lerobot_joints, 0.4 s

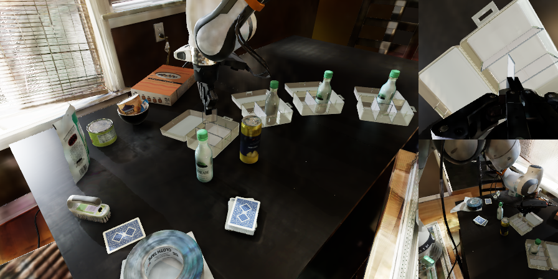R joints -22 39 17 -104 -19 142 -49, 645 -80 113, 2 -2 -100, -82 57 -3, 1. Camera 195 495 546, 49 -63 -60, -80 -60 -3
{"j1.pos": -22.5, "j2.pos": 38.9, "j3.pos": 16.7, "j4.pos": -104.5, "j5.pos": -18.6, "j6.pos": 141.8, "j7.pos": -49.1, "grip.pos": 2}

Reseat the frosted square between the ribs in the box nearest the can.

{"j1.pos": -25.5, "j2.pos": 37.6, "j3.pos": 20.1, "j4.pos": -106.3, "j5.pos": -19.1, "j6.pos": 140.5, "j7.pos": -62.9, "grip.pos": 0}
